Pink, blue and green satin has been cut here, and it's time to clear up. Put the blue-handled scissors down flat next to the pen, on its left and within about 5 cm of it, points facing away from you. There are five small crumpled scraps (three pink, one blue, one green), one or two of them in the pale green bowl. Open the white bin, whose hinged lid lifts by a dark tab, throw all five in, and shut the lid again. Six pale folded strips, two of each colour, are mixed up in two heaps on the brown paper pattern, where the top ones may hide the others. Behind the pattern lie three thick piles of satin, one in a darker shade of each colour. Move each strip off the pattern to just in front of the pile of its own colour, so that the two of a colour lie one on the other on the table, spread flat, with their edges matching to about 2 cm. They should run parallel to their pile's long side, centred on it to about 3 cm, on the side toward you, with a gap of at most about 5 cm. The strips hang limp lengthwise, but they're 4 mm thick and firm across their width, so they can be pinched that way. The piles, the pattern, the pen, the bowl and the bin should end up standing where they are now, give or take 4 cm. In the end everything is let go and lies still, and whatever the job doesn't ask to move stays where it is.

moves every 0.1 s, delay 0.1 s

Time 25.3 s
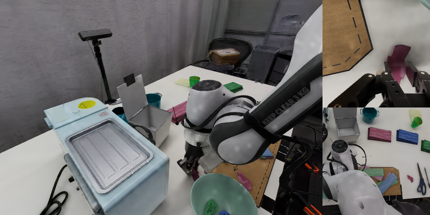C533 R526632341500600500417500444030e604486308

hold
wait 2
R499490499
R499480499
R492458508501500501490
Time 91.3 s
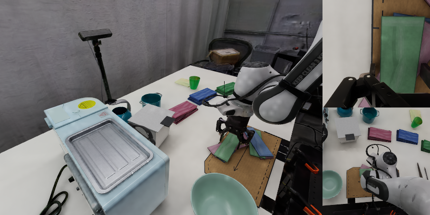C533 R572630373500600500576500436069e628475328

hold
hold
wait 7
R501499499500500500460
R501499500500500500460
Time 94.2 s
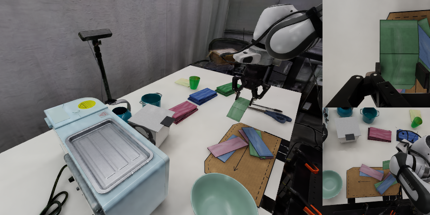C533 R590591401499600502570502428055e650467316

R542488586498503498490
R541494588498503498490
R539502589497503498490
R537507590496503499490
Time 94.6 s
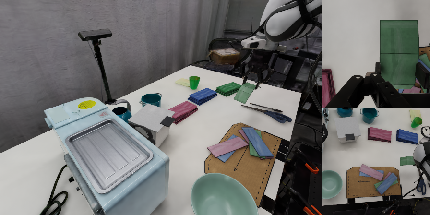C533 R606584425500600503565502424055e649469323

R536514591496503500490
R535519592496503501490
R534527591497503501490
R533534591497503501490
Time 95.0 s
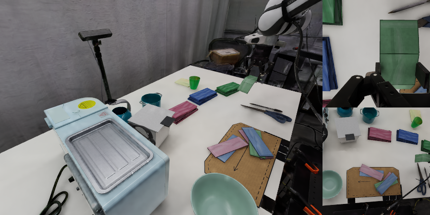C533 R621585449501600502560501420055e644475339

R531546587497502501490
R529556585497501501490
R522571575497501501490
R515583566497500502490
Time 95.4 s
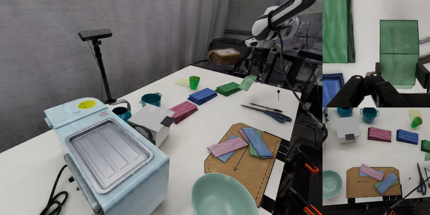C533 R635596471502600502555501417055e642489357

R503585547497499502490
R495582533498498503490
R489566523499497503490
R487551518501497503490
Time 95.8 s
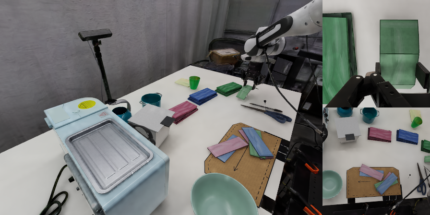C533 R640618482503600498554497416055e641506371

R488535515502497504490
R489524513502498504490
R490518510501498504490
R491515507501498504490
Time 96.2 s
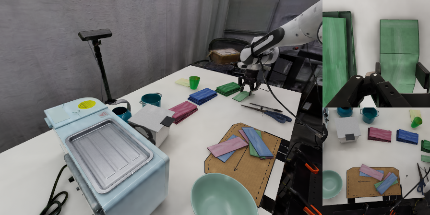C533 R640628483504600498554496416055e641513375

R491513507501498504490
R491512507501498504490
R491511507501498504490
R491510507502498504490
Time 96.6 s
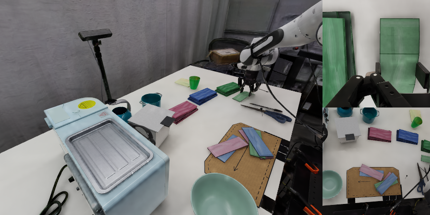C533 R640629483504600498554496416055e641514375

R490510507502498504490
R490510507501498504490
R493509505501498503490
R496507505
R498503504
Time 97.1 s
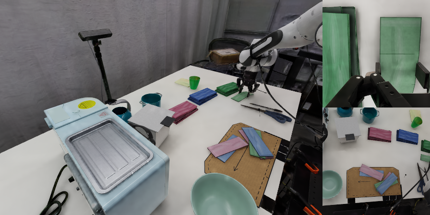C533 R638631484501600499555499417055e641515376

R499500502
R499498501
R499498500
hold
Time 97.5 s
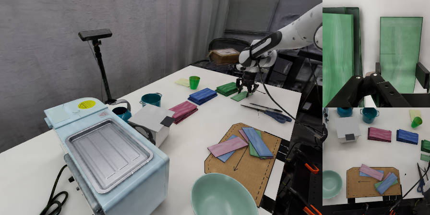C533 R637632485501600500556500417055e641516377

R500500498
R501500498
R501500498
R501500498
R501500498
R501500498
R501500498
R501500498
R501500498
R501500498
R500500498
R500500498
R500499498
hold
R500499498499500500514
R500498499499500500513
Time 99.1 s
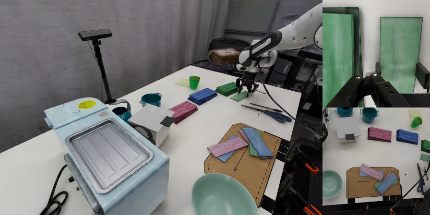C533 R637632485501600500556500417055e641516377

R500498499499500500513
R500497499500500500507
R500488499
R500478499
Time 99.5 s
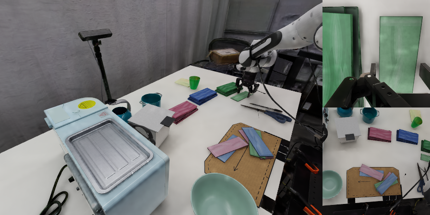C533 R637632485500600500556499417068e641515376

R494456489
R488438478499501500500
R477433455499502500500
R468435436499504499500
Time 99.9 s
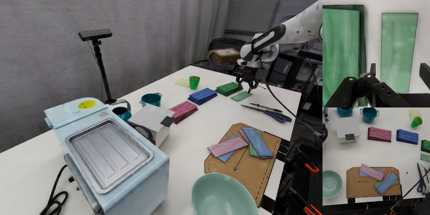C533 R635622484499600500556501417068e641509373

R461449417499505497500
R459461407499506497500
R459474403500506497500
R461482404502507497500
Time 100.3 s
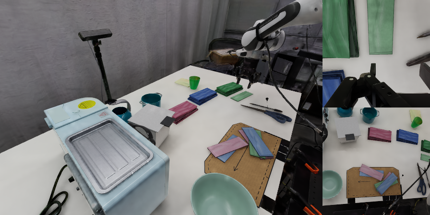C533 R621606465498600498554499416068e638492359

R463489406503507497500
R463492408503508497500
R462495409504508498500
R461498411504507499500
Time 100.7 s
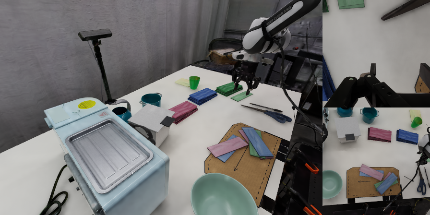C533 R606604439499600496549497413068e637479343

R460501413504507499500
R459503415504507500500
R459507417505507500500
R458510419505507500500
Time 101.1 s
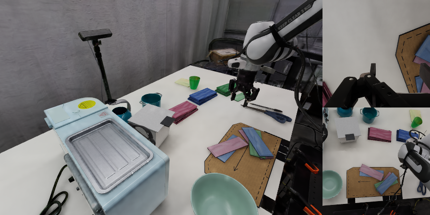C533 R591605412500600496544496410068e639473330

R458514421505506500500
R457518423504506500500
R457525428504506500500
R456532433504505501500
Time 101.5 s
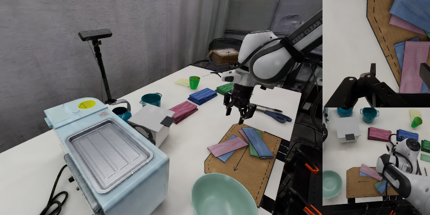C533 R577611387501600496540496408068e638471323

R465539451504504501500
R474547466504503501500
R485544486503503500500
R492538499503502500500
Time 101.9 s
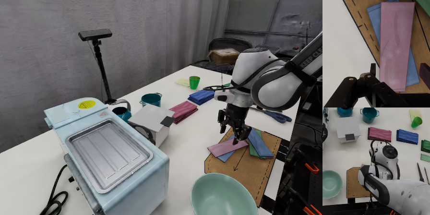C533 R567621369501600497538497407068e632472322

R496528504503502501500
R497520505503502501500
R496512505503502501500
R495507505503501501500
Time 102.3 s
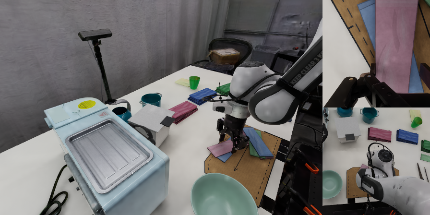C533 R568629368502600497537497407068e626475325

R495503505503501502500
R494502506503501502500
R494502505503501502500
R495502505503501501500
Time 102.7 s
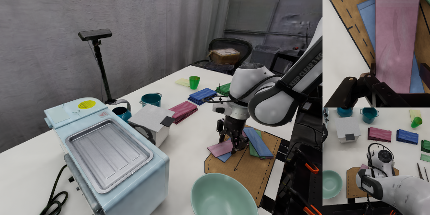C533 R568630368501600497537497407068e626476326

R496502504
R498502502
R498501502
hold
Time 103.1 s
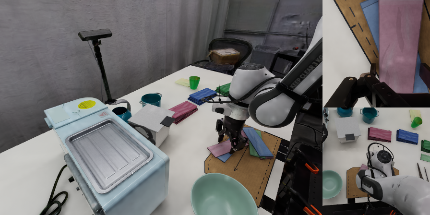C533 R567630369500600499536499407068e625476326

hold
hold
hold
hold
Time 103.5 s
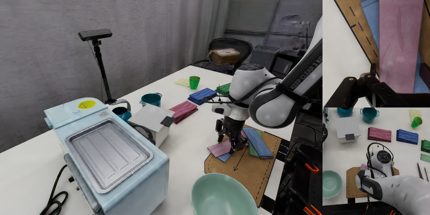C533 R567631369500600500536500407068e625476326

hold
R501500500500500500460
R501500500499500500460
R501500500499500500460
